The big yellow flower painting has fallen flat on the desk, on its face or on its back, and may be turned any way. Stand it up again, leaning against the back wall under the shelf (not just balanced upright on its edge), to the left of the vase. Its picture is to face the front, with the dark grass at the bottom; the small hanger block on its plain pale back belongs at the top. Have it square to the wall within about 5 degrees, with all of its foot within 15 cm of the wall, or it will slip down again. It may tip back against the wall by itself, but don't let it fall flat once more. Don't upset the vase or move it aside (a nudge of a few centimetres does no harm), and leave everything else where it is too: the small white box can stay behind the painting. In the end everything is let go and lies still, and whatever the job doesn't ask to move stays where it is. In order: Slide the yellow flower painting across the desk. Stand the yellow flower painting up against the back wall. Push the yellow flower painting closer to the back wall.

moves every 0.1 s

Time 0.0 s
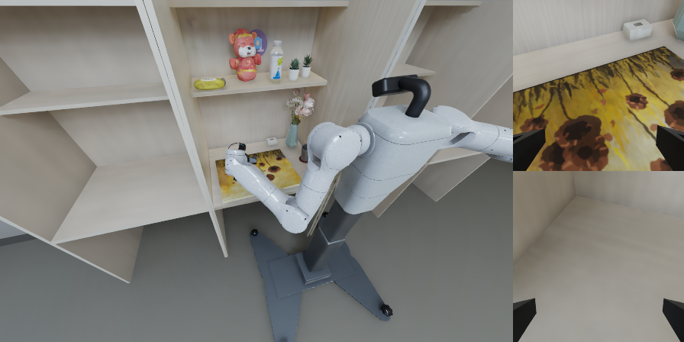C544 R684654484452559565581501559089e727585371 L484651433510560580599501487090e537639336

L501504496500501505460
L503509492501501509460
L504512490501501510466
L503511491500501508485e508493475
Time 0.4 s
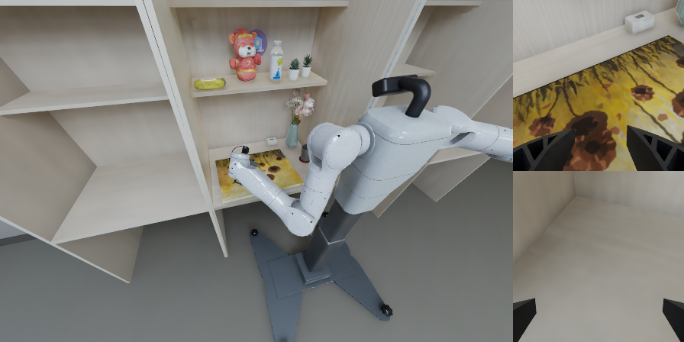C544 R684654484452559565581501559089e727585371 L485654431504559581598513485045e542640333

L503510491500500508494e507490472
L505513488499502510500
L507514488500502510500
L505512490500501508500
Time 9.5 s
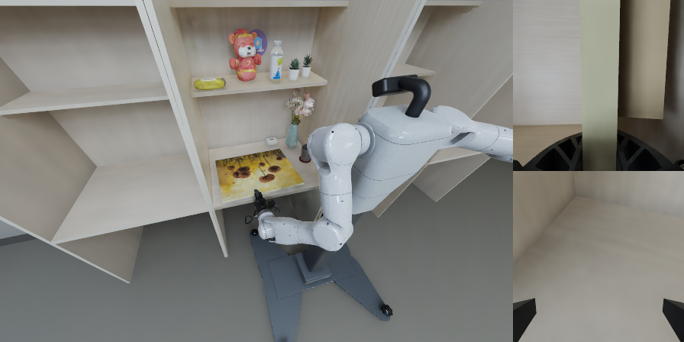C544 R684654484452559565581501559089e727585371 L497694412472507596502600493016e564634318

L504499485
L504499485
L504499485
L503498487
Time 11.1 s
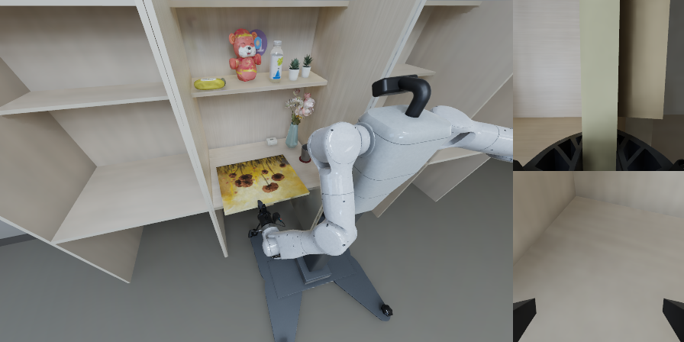C544 R684654484452559565581501559089e727585371 L501697395472504596501600496016e563631314

L501503498
L501503499
L501503498501500501490
L501504497
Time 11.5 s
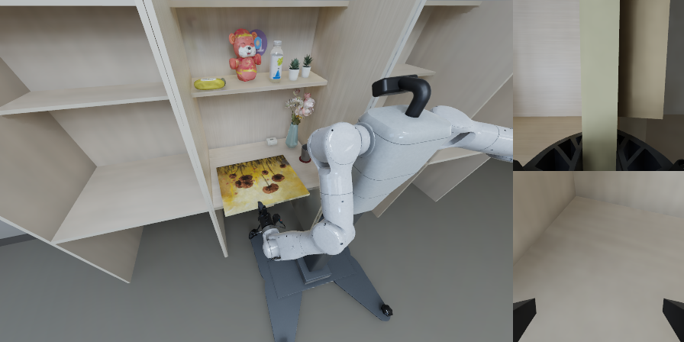C544 R684654484452559565581501559089e727585371 L502699394471503596501600498016e562631314

L500504498501500500490
L500504498
L501504498501501500490
L501504497
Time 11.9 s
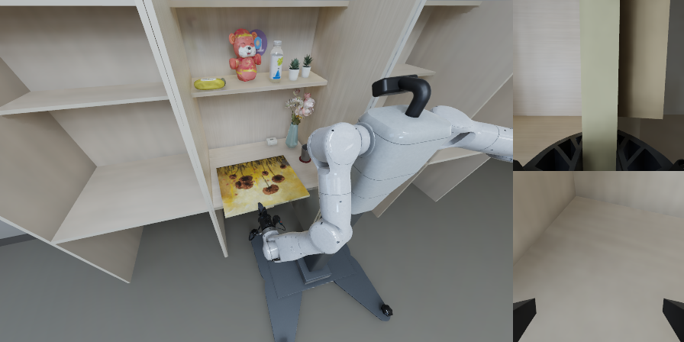C544 R684654484452559565581501559089e727585371 L502700393472501596501600499016e561632315

L501504498501500500490
L501504498
L501503499
hold
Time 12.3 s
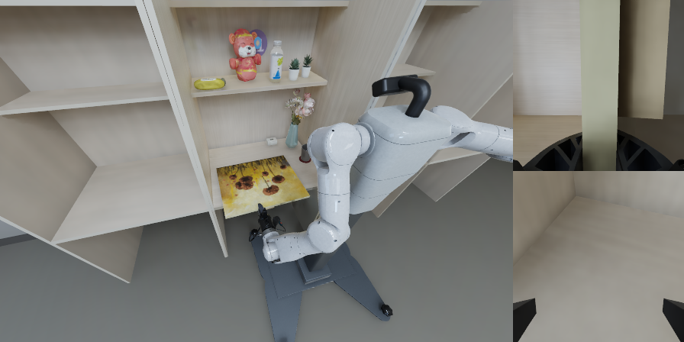C544 R684654484452559565581501559089e727585371 L502701393472500596500600500016e560633316

hold
hold
L501501500500500500528
L501501500500500500528
L501501500500500500522
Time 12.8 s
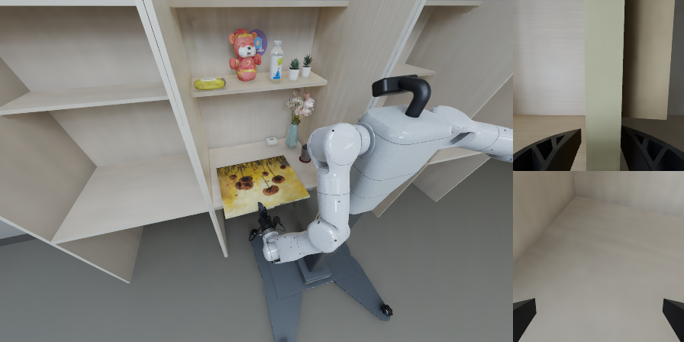C544 R684654484452559565581501559089e727585371 L502701393472500596500600500040e559633317

hold
hold
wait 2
L499500503
L498500506
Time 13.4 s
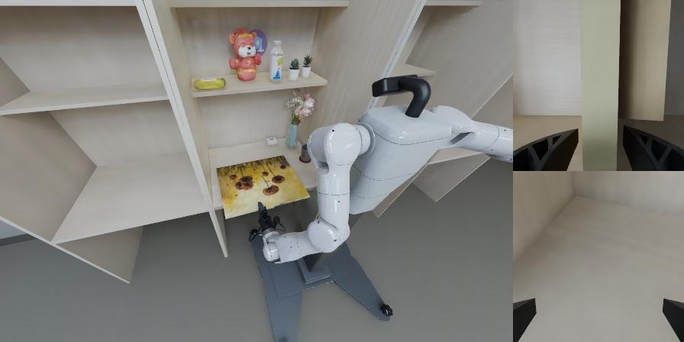C544 R684654484452559565581501559089e727585371 L502701393472500596500600500042e559633317

L498499507
L498499506
L498499505
L498499505
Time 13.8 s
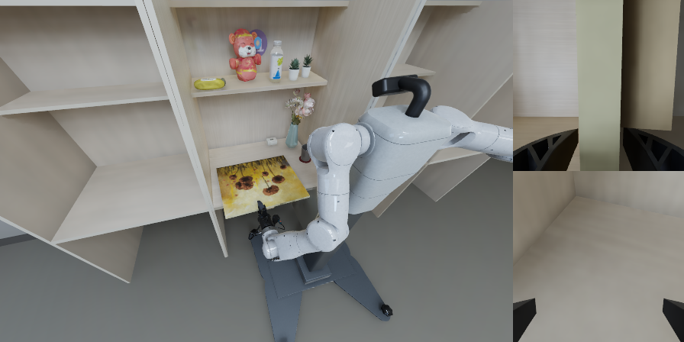C544 R684654484452559565581501559089e727585371 L501701395472500596500600500042e559634318

L498499505
L498500505
L498500505
L498499505
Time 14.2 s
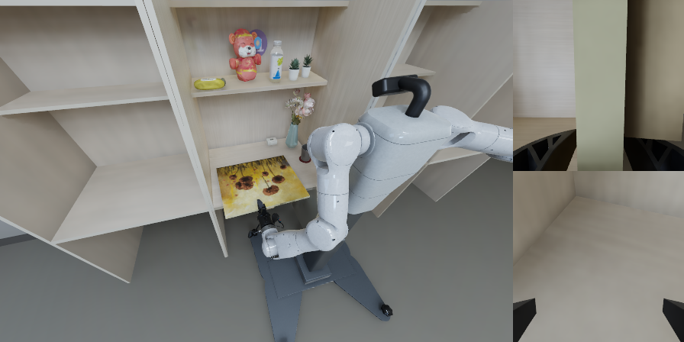C544 R684654484452559565581501559089e727585371 L501701397472500596500600500042e559634318

L498499504
L498499505
L498500505
L498499505
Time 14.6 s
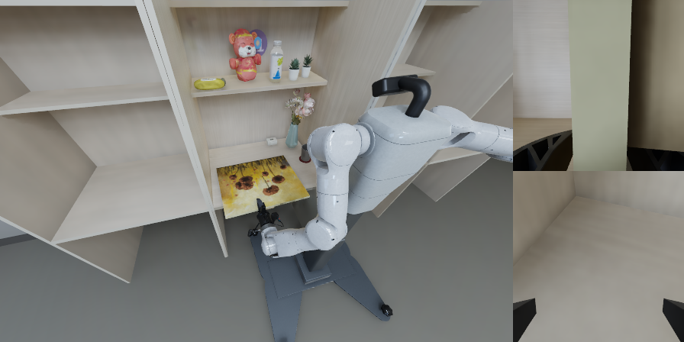C544 R684654484452559565581501559089e727585371 L500701399472500596500600500042e559635319

L499499503
hold
hold
hold
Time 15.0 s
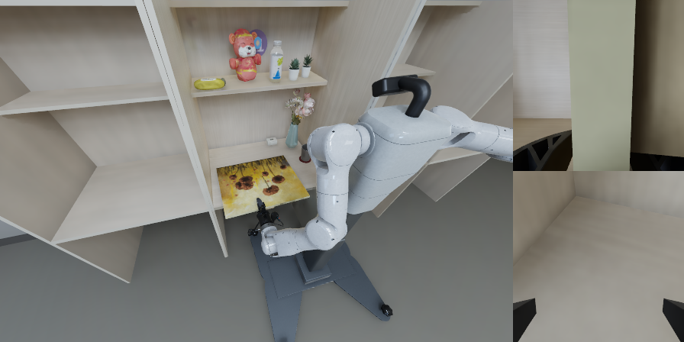C544 R684654484452559565581501559089e727585371 L500701400472500596500600500042e559635319

L499500500500500500460
L499500500500500500460
L500500500500500500471
L500500500500500500485
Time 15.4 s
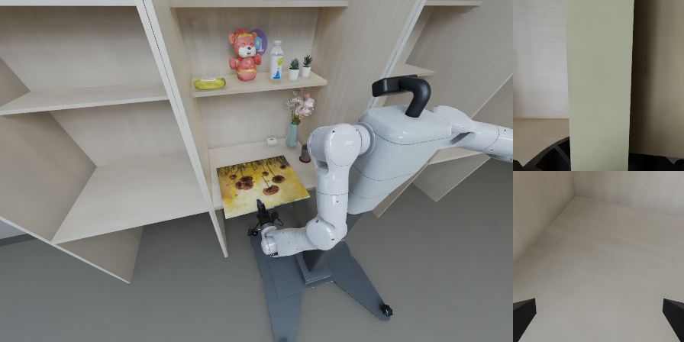C544 R684654484452559565581501559089e727585371 L500701400472500596500600500016e559635319

L499500500500500500485
L499500499500500500484
L501494500502500498490
L502488501505499496490
L502484501506499495490
L502482501507499495490
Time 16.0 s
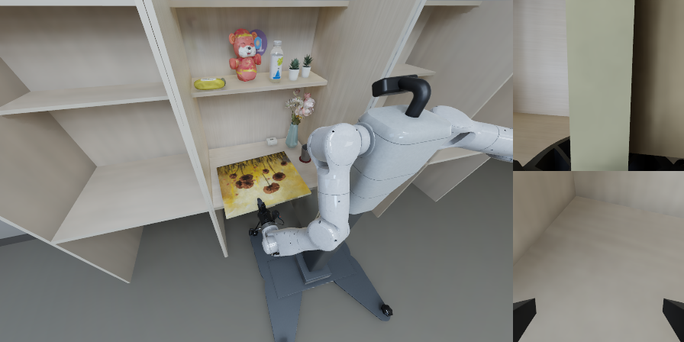C544 R684654484452559565581501559089e727585371 L501698400471497596507600505016e561634318

L501481500507499496490
L500487500505499498490
L499487501505499498490
L500483502507499496490
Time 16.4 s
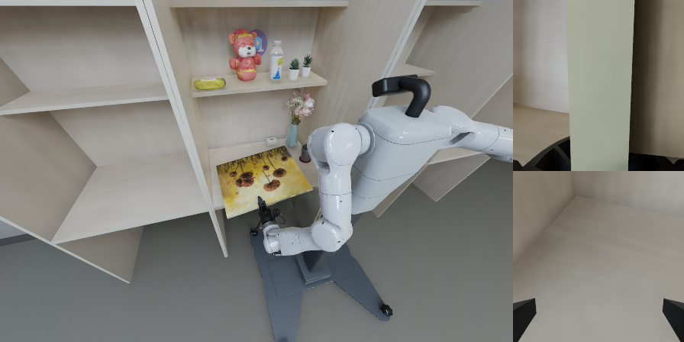C544 R684654484452559565581501559089e727585371 L502693400470492595512599512016e563633317

L500480502508499495490
L501481501508499496490
L500483501507499497490
L500483502507498496490
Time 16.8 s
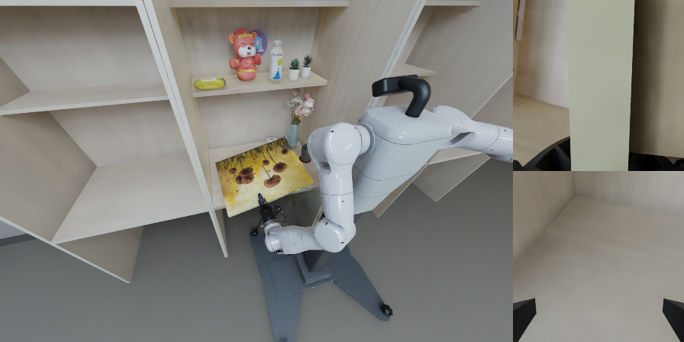C544 R684654484452559565581501559089e727585371 L502687401469486594518596521016e565633317

L500482502508498495490
L501481502508498494490
L500481502508498495490
L500485501506499497490e500497495
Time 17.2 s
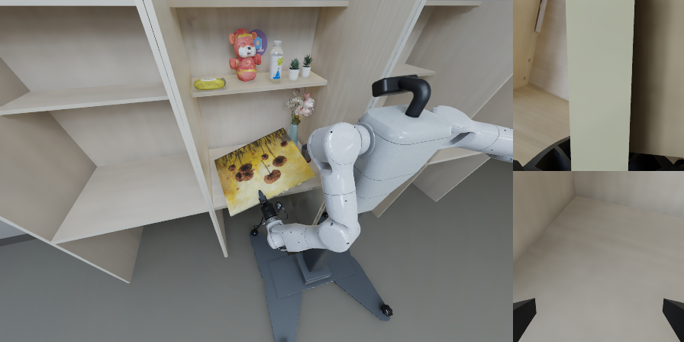C544 R684654484452559565581501559089e727585371 L503681402465480591525592530016e568632317

L499486501506499496490e498496494
L501484502507499494490
L501481503508499493490
L501481502508498493490
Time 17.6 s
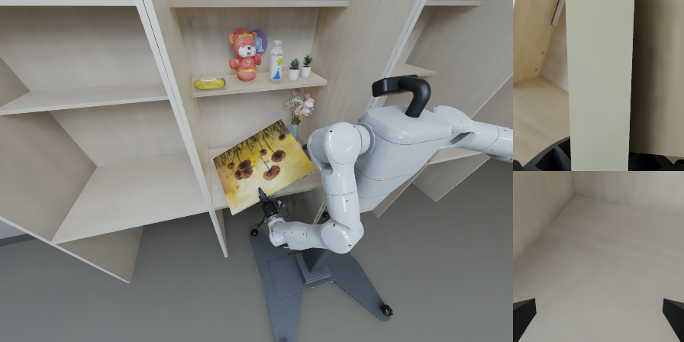C544 R684654484452559565581501559089e727585371 L503676403462475589533586538016e569631315

L500482501507498493490e502493491
L500482500507498492490e499491488
L501482500507500492490
L501484500506500493490
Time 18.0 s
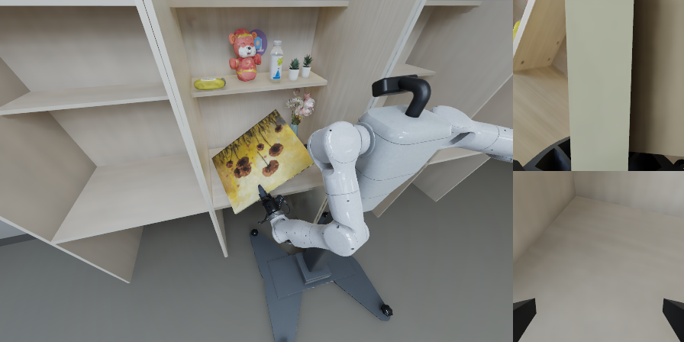C544 R684654484452559565581501559089e727585371 L503670403457473586541578546016e570628312

L500484500505499492490
L500483499506499490490e497488485
L501481498507500490490e492486482
L502486499504501493490
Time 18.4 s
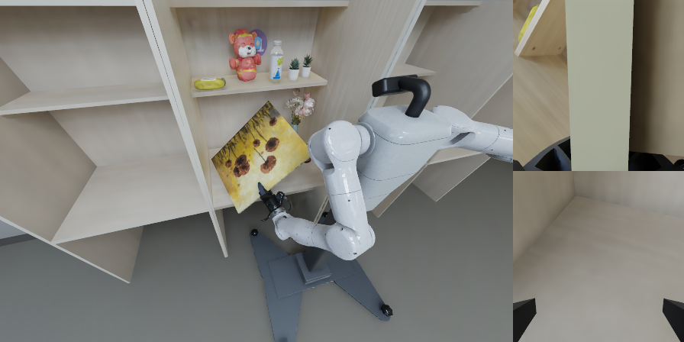C544 R684654484452559565581501559089e727585371 L503665402452473583551569552016e570624307

L501486498504501493490
L500484497505500490490
L500482497506500489490e491483483
L501487498504500493490e488487486
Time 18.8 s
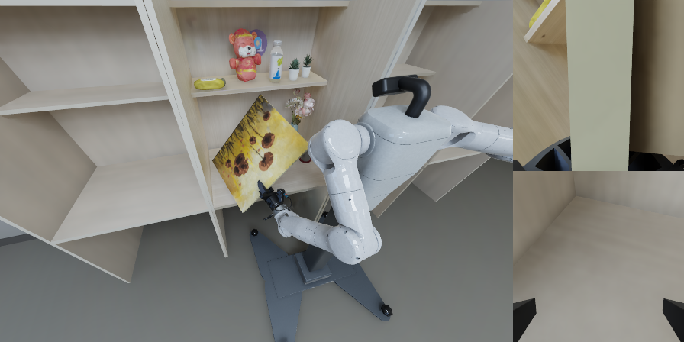C544 R684654484452559565581501559089e727585371 L502660401448475581559558556016e569619302

L502487498503501493490
L502485497504501489490
L501483497505501489490
L502484497505502488490
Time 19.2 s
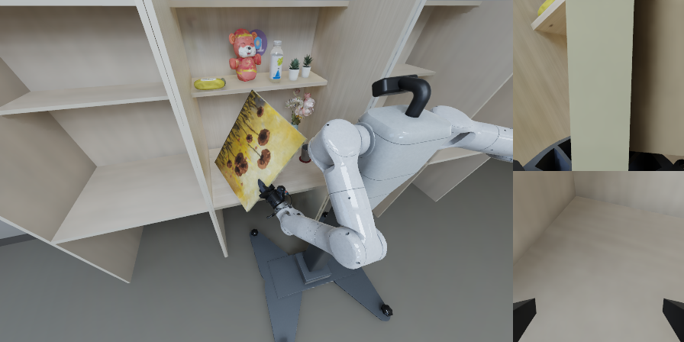C544 R684654484452559565581501559089e727585371 L502655400445479581568545558016e566613297

L502484497505502486490e483477484
L502486497504502489490e483480486
L504486498504503488490
L504485497505503484490
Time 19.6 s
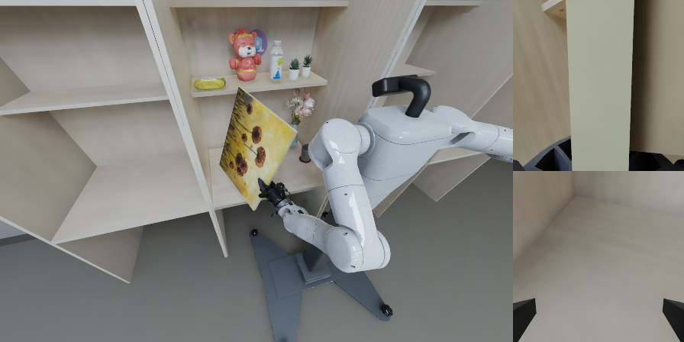C544 R684654484452559565581501559089e727585371 L502651398442486580576527559016e560605292

L504487499504502490490
L504489500504503490490
L504488500505503485490
L505486501505504483490
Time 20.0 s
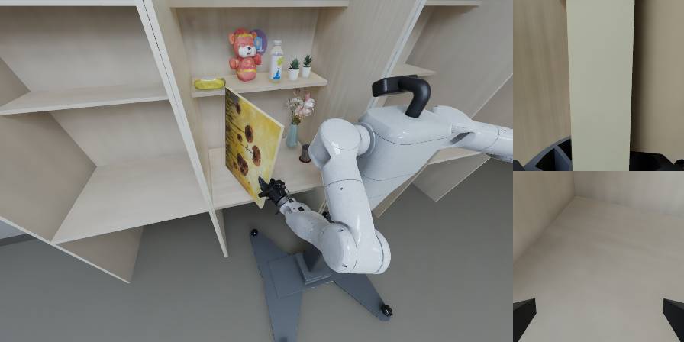C544 R684654484452559565581501559089e727585371 L503648397442493581581507559016e553596289

L507487502506504482490
L508490504506504482490e484478496
L509492506506505483490e488481497
L506492507506504483490
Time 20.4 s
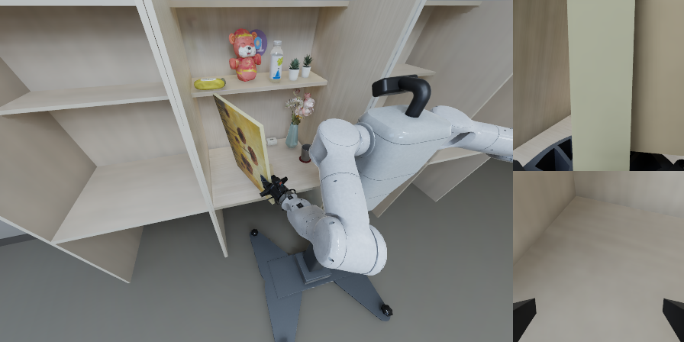C544 R684654484452559565581501559089e727585371 L506646398445502583581480555016e546588287

L506492510506504483490
L509494514506505483490e488490501
L509496516506505483490e498496500
L503495509504502491490
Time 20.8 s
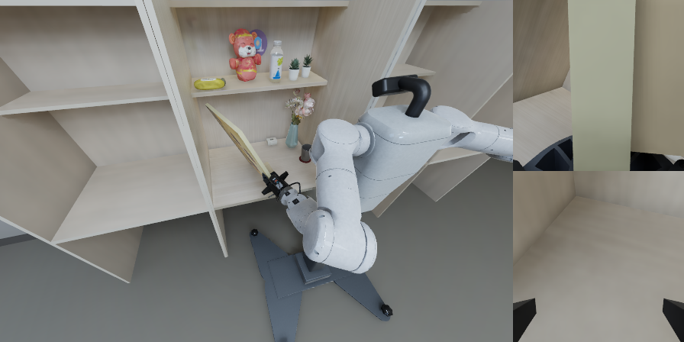C544 R684654484452559565581501559089e727585371 L508646402450510586576457549016e540584288

L503496509503502493490
L505498513504503490490e508506499
L506498516505504489490e514509498
L501495514506501491490
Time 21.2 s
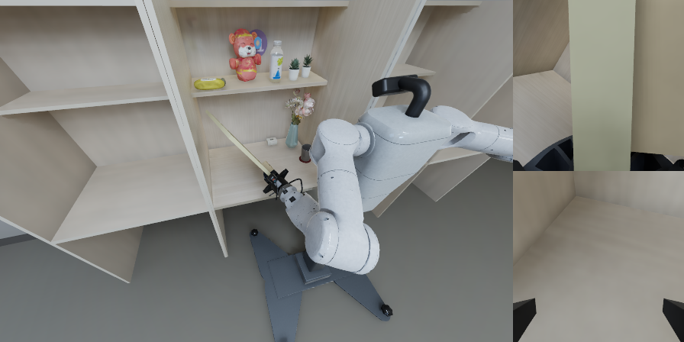C544 R684654484452559565581501559089e727585371 L510647406455514588570444545016e542586288

L502497515504501492490
L505498517504502491490
L505497516504502492490e504512502
L505498516504502493490e508514501
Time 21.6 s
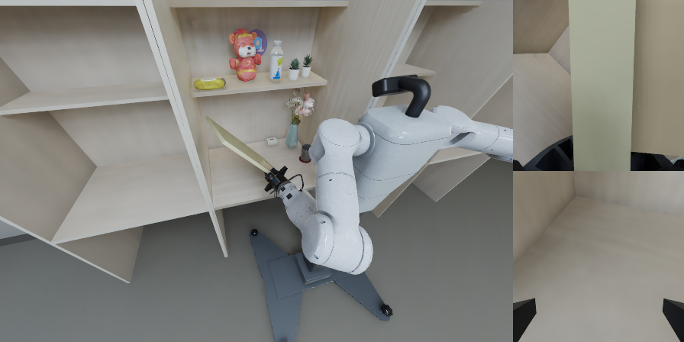C544 R684654484452559565581501559089e727585371 L512649411459517589562434542016e541590289

L501497515504501493490
L502498516504501493490
L503498517504501494490
L503498515503501495490
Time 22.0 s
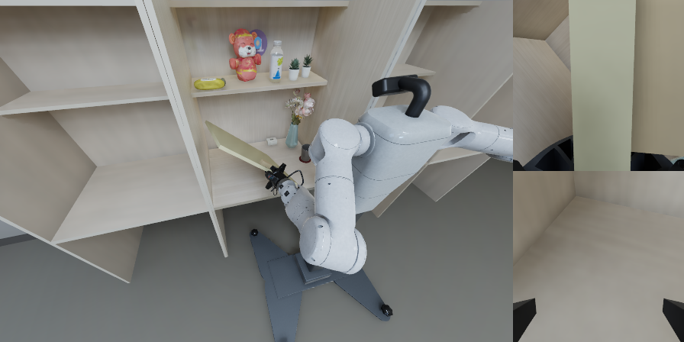C544 R684654484452559565581501559089e727585371 L513651417461519590554426539016e541595290

L503498514502501495490e505513503
L503499515502501494490e506514504
L500497516503500493490
L502497517503500494490
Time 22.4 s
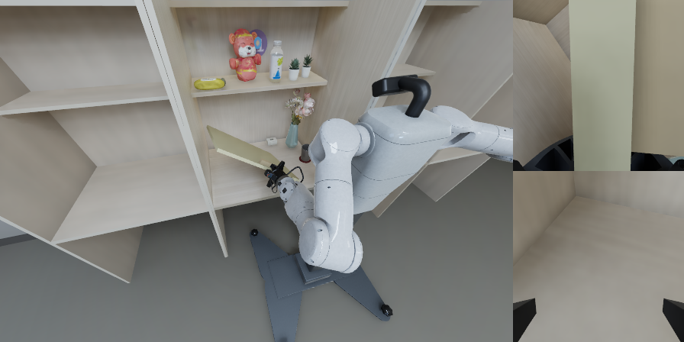C544 R684654484452559565581501559089e727585371 L514652422463522590547420538016e542600292

L503498517503501494490
L502497513502501496490
L501496513502500496490
L502497515502500494490
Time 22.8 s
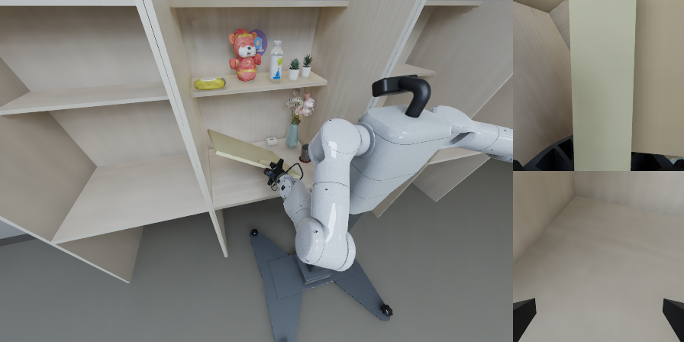C544 R684654484452559565581501559089e727585371 L515654426465525591539416538016e540604294

L502496518502500494490
L501496518501500494490
L502496518502500494490
L502494515502501496490e503513507
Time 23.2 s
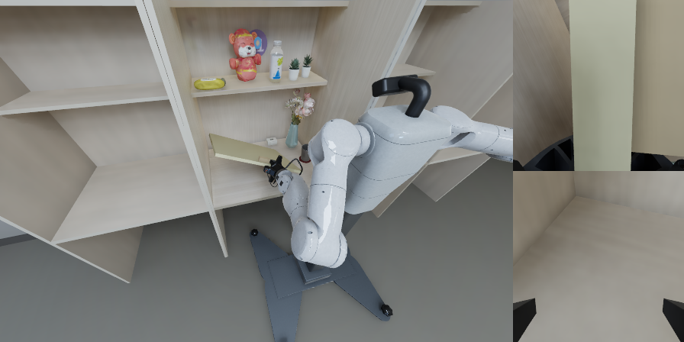C544 R684654484452559565581501559089e727585371 L516655432468528590531413538016e539609297

L501494515501500496490
L498494515500498494490
L500491518501499493490
L501491519501499494490
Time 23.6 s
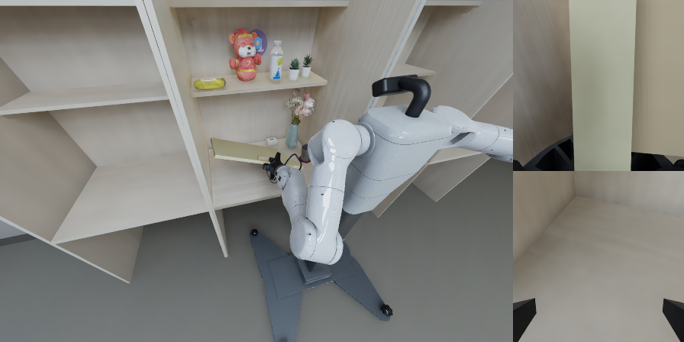C544 R684654484452559565581501559089e727585371 L516656437469534589521411541016e539615301

L500491519501499494490
L500489519500499494490
L499487518499499494490
L498485518499499494490
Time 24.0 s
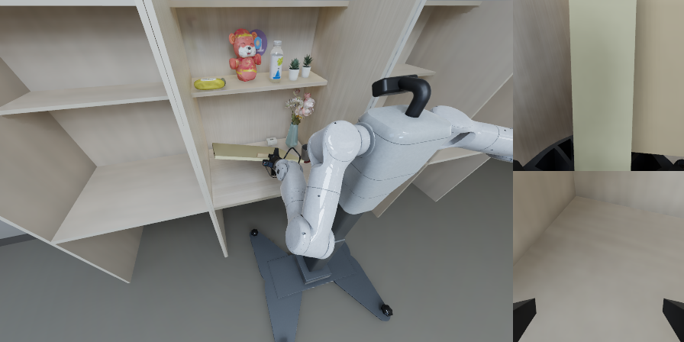C544 R684654484452559565581501559089e727585371 L516655443471541586510412545016e537620306

L497484518499499494490
L497485515500499496490
L497483514500499496490
L495483514498498495490
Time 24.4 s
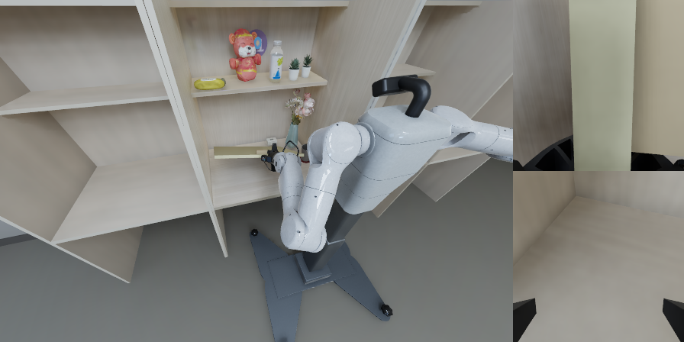C544 R684654484452559565581501559089e727585371 L515653447473548583501414550016e535625312

L494481515498498496490
L495479516498498496490
L495481515498499496490
L494480515499499497490
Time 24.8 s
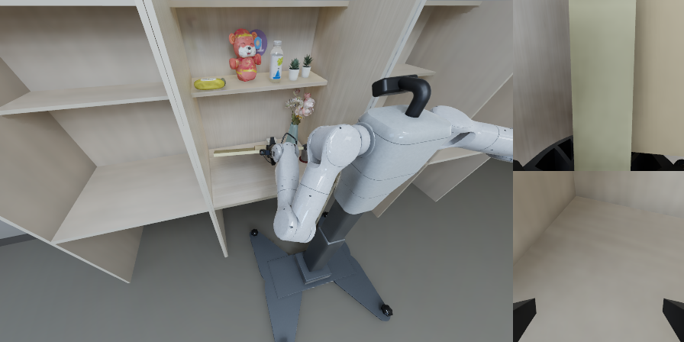C544 R684654484452559565581501559089e727585371 L514649451476556579493417556016e530630321

L493480513498499498490e490511526
L493481513497499497490
L493480514498499497490
L492480514498498497490
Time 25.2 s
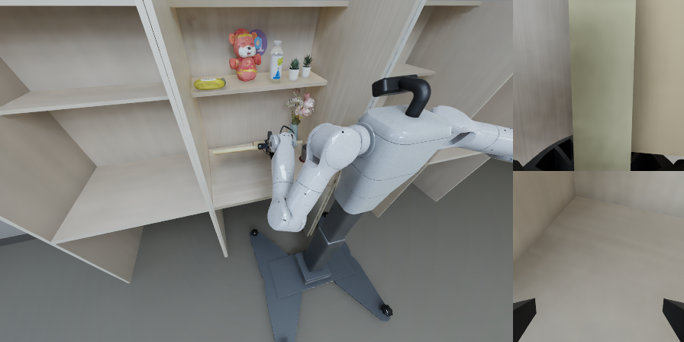C544 R684654484452559565581501559089e727585371 L513645455478563575487422562016e526633332

L493482512498499498490
L494482513498500499490
L494484513497500499490
L494483514497500499490
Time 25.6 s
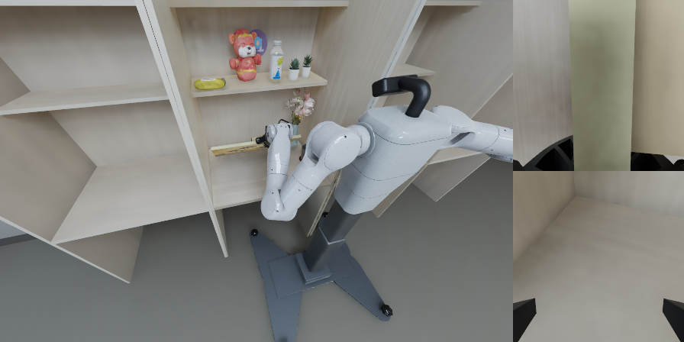C544 R684654484452559565581501559089e727585371 L511641459480569570483428567016e519633343

L494483514498500499490e472486525
L494483515498499499490e468481523
L491484513496500500490
L493484512497500499490
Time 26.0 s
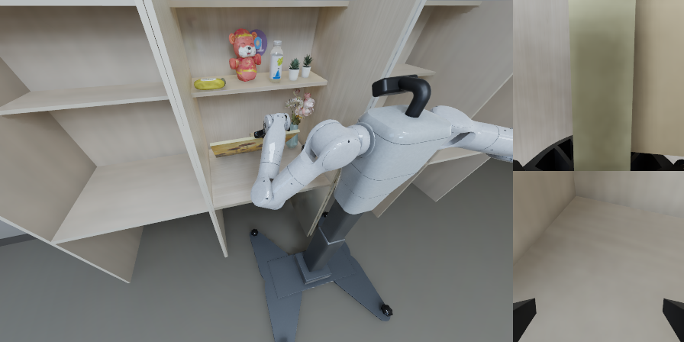C544 R684654484452559565581501559089e727585371 L510637463483574565480433572016e510627352

L493484514498500499490e477480519
L494487515497500500490e474475518
L490487514497500502490
L492486515497500500490
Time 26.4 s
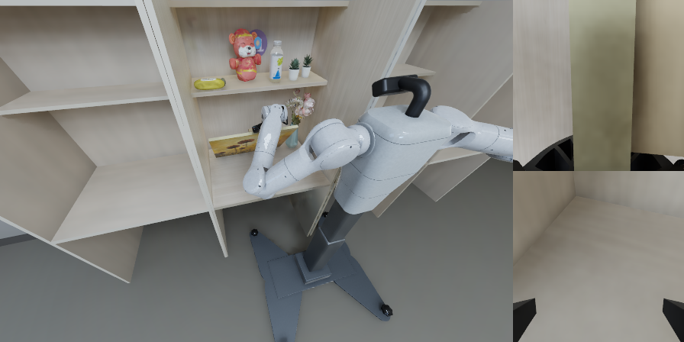C544 R684654484452559565581501559089e727585371 L508635467484579560479438576016e503620360

L493486515497500499490e484478520
L494486516497501500490e483474519
L491487514496501501490
L493488513498500500490
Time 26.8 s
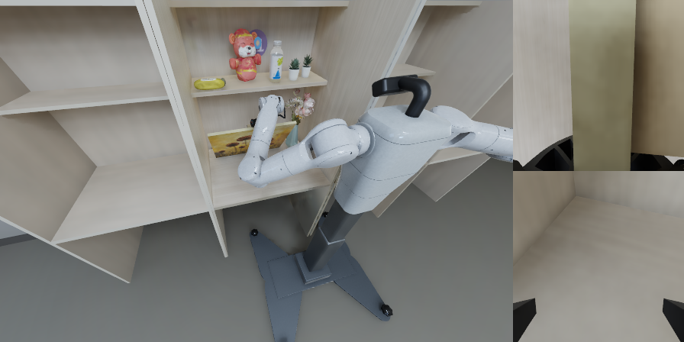C544 R684654484452559565581501559089e727585371 L506632472487583555479444580016e498612368

L493488514498500500490
L494490514497500500490e488473516
L492489515496500500490e489471517
L492490514496500500490
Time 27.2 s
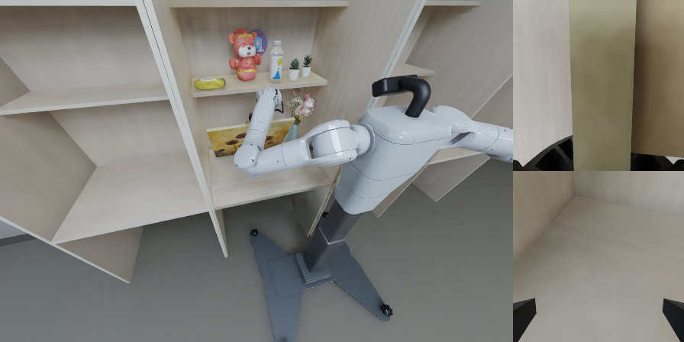C544 R684654484452559565581501559089e727585371 L504630477488586549479449583016e494604374

L492490513497499500490
L495491512497500500490
L496492511498500500490
L496492510498500500490
